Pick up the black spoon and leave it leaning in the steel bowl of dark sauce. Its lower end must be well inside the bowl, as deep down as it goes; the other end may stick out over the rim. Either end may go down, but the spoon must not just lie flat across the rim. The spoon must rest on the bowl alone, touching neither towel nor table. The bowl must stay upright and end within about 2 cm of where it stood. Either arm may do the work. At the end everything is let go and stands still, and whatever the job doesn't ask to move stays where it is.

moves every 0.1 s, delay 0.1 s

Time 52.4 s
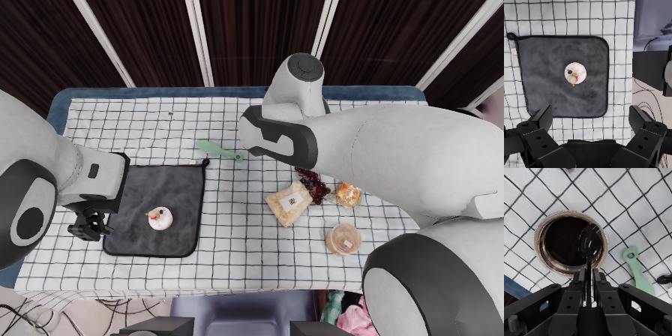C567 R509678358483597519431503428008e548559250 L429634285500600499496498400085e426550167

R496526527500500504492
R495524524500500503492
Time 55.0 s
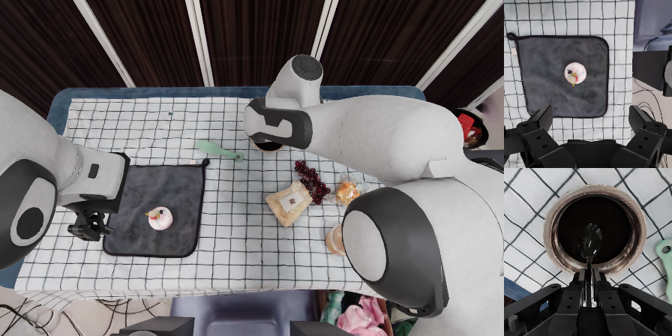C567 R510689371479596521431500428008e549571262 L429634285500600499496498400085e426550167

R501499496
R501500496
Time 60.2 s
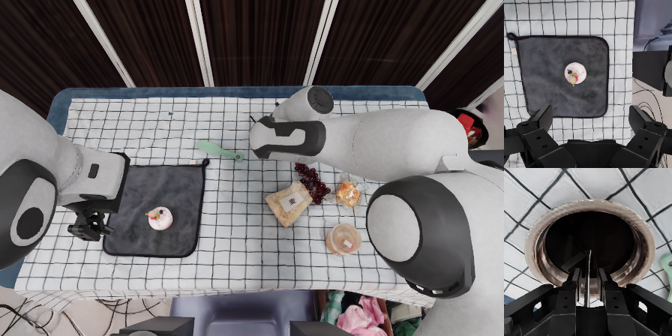C567 R510697369468590530432500427020e557574264 L429634285500600499496498400085e426550167

R510426487499501501540
R511421481499502501540
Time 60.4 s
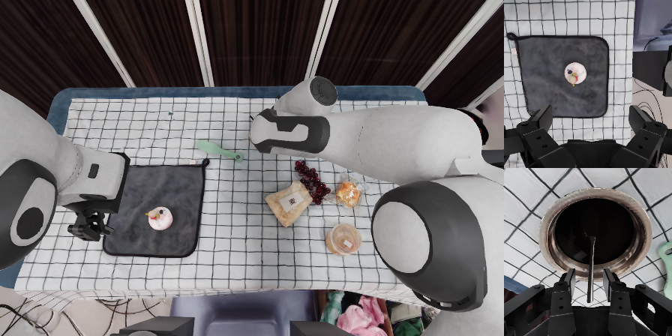C567 R511689370468590531432501426039e557570261 L429634285500600499496498400085e426550167

R509443479498502501540
R507469479498503501527
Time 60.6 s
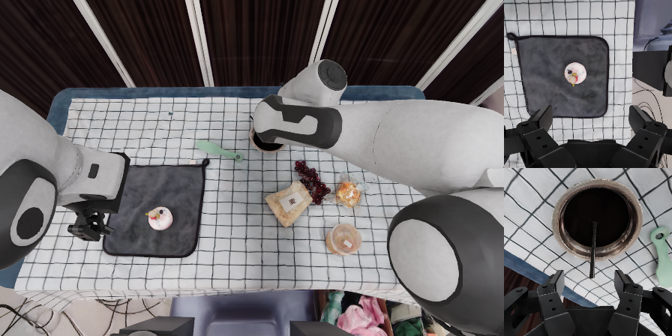C567 R512677370468590531433501426064e558565256 L429634285500600499496498400085e426550167

R503491481498503501515
R500504485498503502500
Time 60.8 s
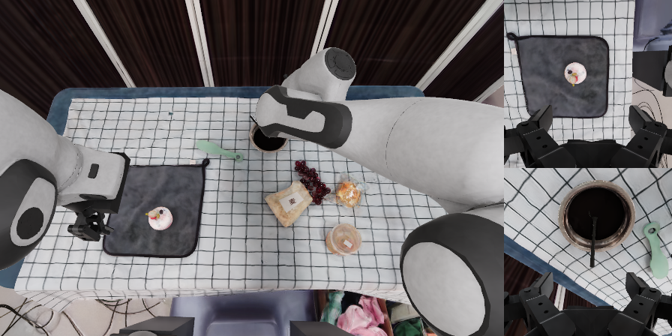C567 R513671368469590531433502426084e558561252 L429634285500600499496498400085e426550167

R499507488498503502500
R500504491499503502500
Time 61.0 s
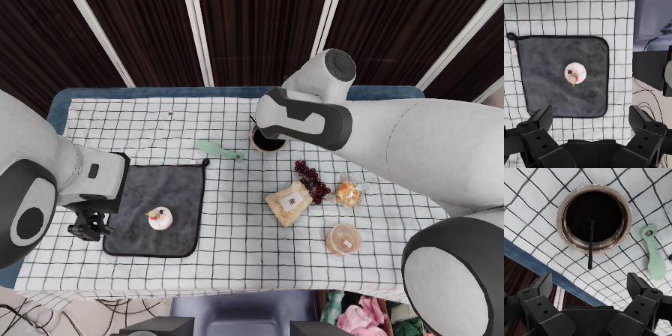C567 R513672367469590530433501426085e557560251 L429634285500600499496498400085e426550167

R500501494500503502500
R500498497
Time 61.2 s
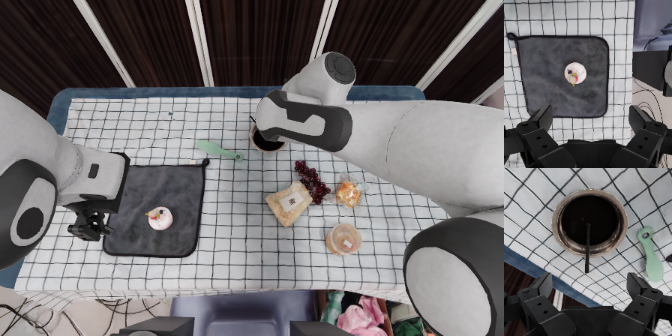C567 R513673365468590529432500427085e558560251 L429634285500600499496498400085e426550167

R500497499
R500497500
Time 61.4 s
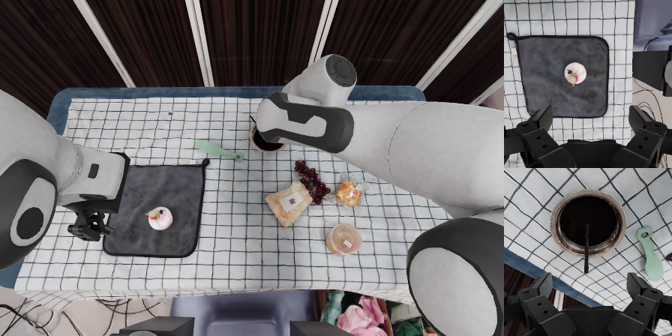C567 R513673365468590530431499428085e558560251 L429634285500600499496498400085e426550167

R500497500
R501498499
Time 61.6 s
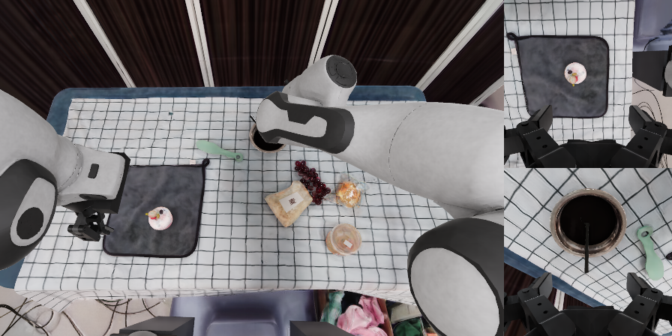C567 R513673365468590530431499428085e558560251 L429634285500600499496498400085e426550167

R501498499
hold
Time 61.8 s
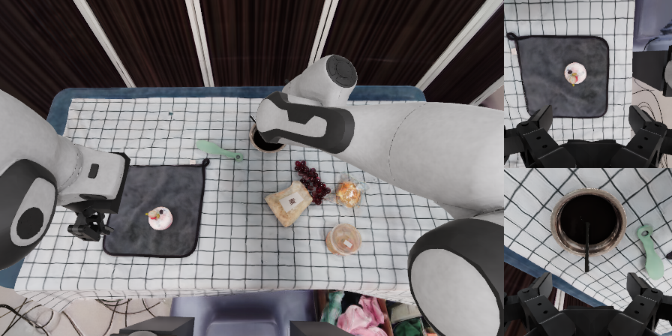C567 R513672365468590530431500428085e558560250 L429634285500600499496498400085e426550167

hold
hold
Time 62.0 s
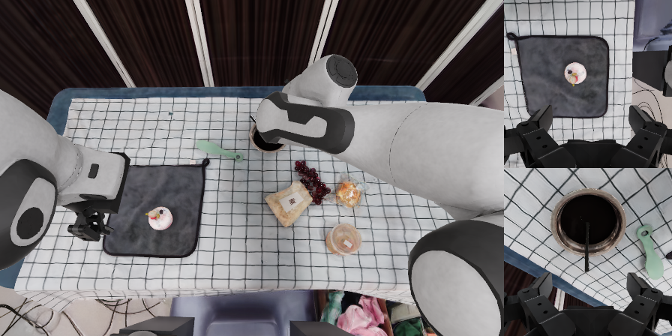C567 R513672365468590531431500428085e558560250 L429634285500600499496498400085e426550167

hold
hold
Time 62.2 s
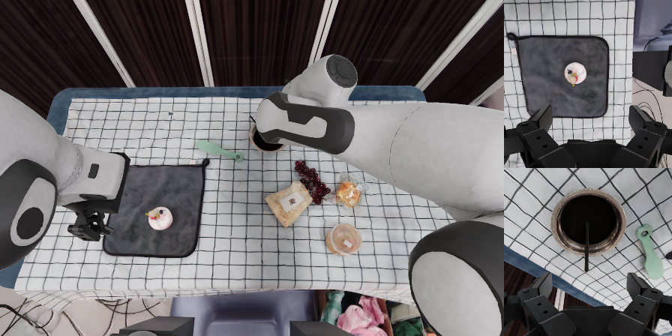C567 R513672365468590531431500428085e558559250 L429634285500600499496498400085e426550167

hold
hold
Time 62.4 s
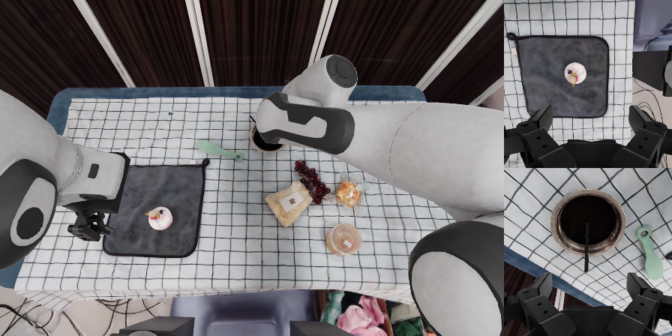C567 R513672365468590531431500428085e558559250 L429634285500600499496498400085e426550167

hold
hold
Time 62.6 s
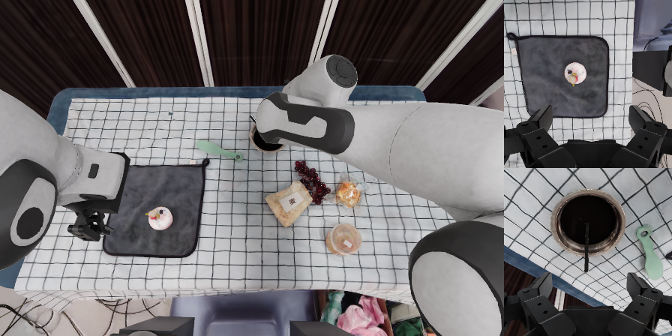C567 R513672365468590531431500428085e558559250 L429634285500600499496498400085e426550167

hold
hold
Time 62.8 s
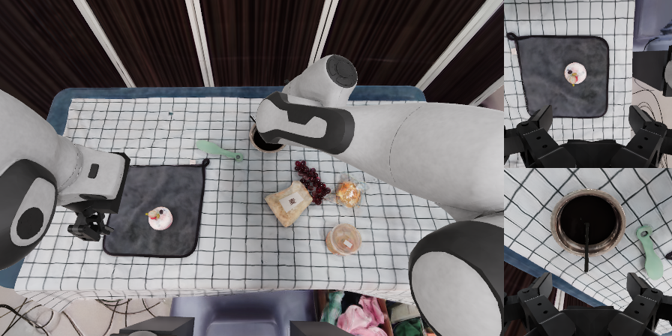C567 R513672365468590531431500428085e558559250 L429634285500600499496498400085e426550167

hold
hold
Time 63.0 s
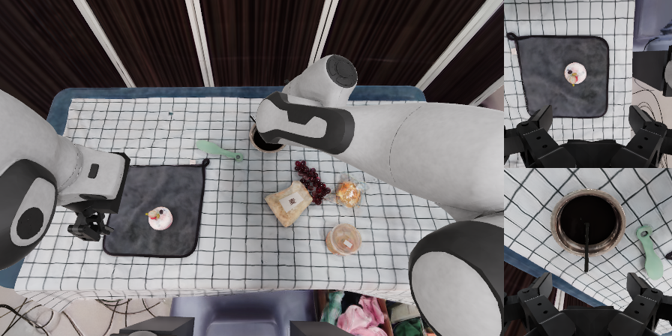C567 R513672365468590531431500428085e558559250 L429634285500600499496498400085e426550167

hold
hold
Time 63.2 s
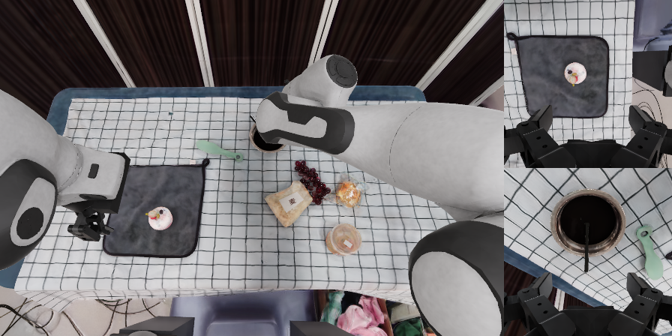C567 R513672365468590531431500428085e558559250 L429634285500600498496498400085e426550167

done
